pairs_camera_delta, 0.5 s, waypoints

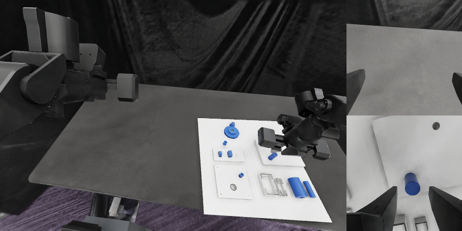R 369 127 516, 2 57 82, 96 21 -17, 31. L -168 -81 413, 11 -20 97, 99 7 -9, 86. Camera 553, 0 -64 -77

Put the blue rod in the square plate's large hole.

R: position x=+0 y=+17 z=+21 rotation rx=-0.4 ry=+0.1 rz=+0.0 grip=-31 | L: rotation rx=+0.1 ry=+0.0 rz=+0.0
